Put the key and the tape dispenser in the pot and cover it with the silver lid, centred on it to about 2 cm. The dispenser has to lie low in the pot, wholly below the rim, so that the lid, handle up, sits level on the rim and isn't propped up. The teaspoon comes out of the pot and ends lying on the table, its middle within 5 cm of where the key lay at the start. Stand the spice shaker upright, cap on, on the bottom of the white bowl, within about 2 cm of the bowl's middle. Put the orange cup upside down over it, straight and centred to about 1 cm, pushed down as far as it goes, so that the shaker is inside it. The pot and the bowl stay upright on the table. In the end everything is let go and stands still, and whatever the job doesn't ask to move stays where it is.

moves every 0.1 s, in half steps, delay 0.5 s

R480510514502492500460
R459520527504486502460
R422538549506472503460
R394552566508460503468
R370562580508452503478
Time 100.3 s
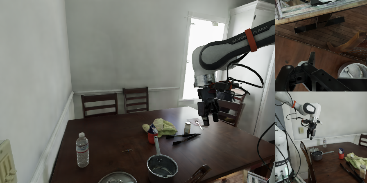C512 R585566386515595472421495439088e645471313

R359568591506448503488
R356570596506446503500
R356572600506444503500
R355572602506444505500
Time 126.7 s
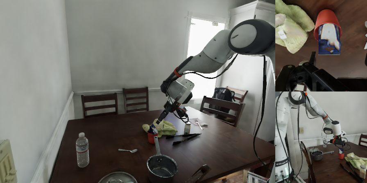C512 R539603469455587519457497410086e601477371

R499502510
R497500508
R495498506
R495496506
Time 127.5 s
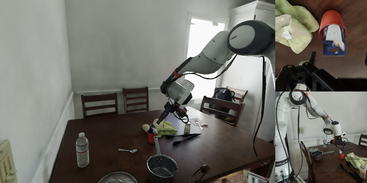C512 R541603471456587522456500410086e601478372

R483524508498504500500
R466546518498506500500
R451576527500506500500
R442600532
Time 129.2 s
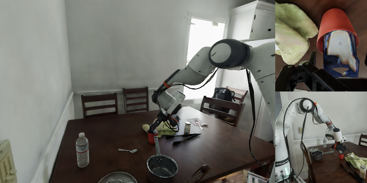C512 R531621476456587523453500411086e593490385

R500496498
R502496498
R502496498
R502496498
R502496496
R502498496
R502500496
R503502494
R503502494
R503502494
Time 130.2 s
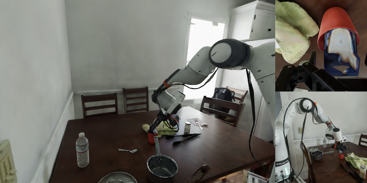C512 R530620476456587524454501411086e593490385

R502502496
R502500496
hold
hold
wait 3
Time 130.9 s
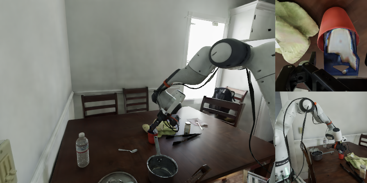C512 R531620476456587524453500411086e593490385

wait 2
R500502500498500500460
R500502500498500500460
R500500500498500500460
R500500500498500500460
R500500500498500500460
R498502500498500500460
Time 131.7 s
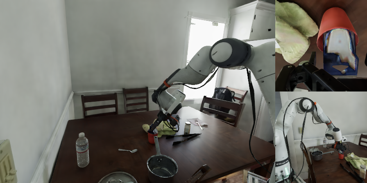C512 R531620476456587524453500411085e593490384

R498500500500500500460
R498500500500500500460
R501476494
R505454489
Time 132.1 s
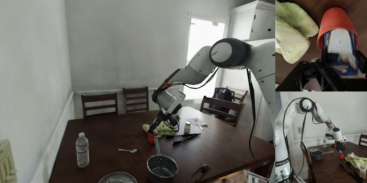C512 R531620476456587524453500411055e593490384

R505418489
R505388489498500498490
R506370466493496489490
R508362445488494479490
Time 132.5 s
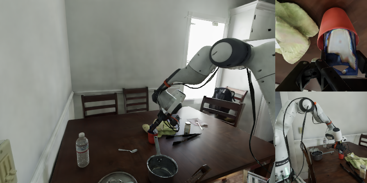C512 R531620476456587523454500411055e593489384

R508396396484490468490
R506432360482488462490
R505476333483488458490
R506508324483488458490
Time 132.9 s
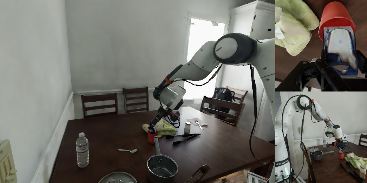C512 R531610476457587522454500411055e595485379

R508522322485488458490
R510526324485486458490
R512524326487486458490
R510518328488486460490
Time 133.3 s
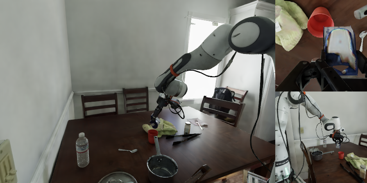C512 R532595463471595512460500408055e598476366

R505516333490486461490
R503514335490484463490
R500512357492486467490
R498510377493488471490
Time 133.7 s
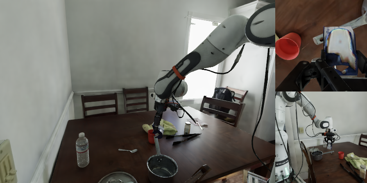C512 R533599436494600501466499406055e600471356

R491514418496490481490
R485520452499492488490
R489518477501496494490
R493514489
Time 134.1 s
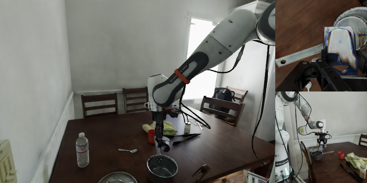C512 R536603410517598495473499404055e601470351

R491510495
R486504498
R484502500
R482502500
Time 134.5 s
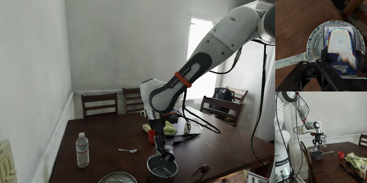C512 R537605396528596493477500403055e599470349

R482502500
R482502500
R482502500
R484502502
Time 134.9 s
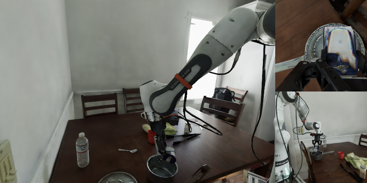C512 R538607395530595493477500403055e599470349

R487502507
R489502509
R493502509
R495504506
R498502502
hold
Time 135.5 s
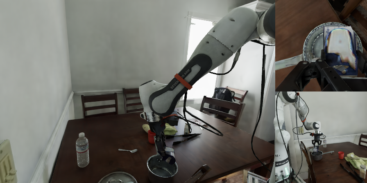C512 R537607394530595494478500402055e598470349

hold
hold
hold
hold
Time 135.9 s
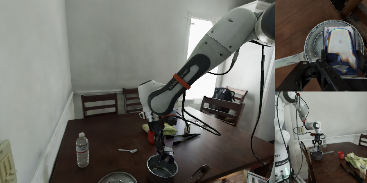C512 R536607395529595494478500403055e598471349

R498524500
R494548501
R496584500
R498614498
R502612496
R507600495
R506576497
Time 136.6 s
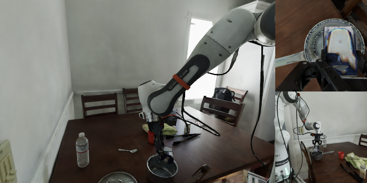C512 R535608395529596494478501402055e596471350

R502554498
R502536500
R502526500
R504522498
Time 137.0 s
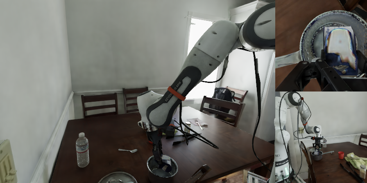C512 R534621395529596494479500402055e589475354

R506520497
R506514497
R506510499
R506504499
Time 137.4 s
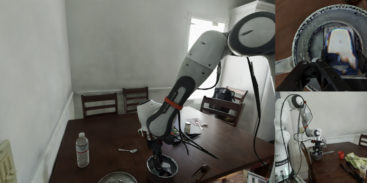C512 R535630395529595494479500402055e584479357

R506502499
R506500499
R506500499
R506500499
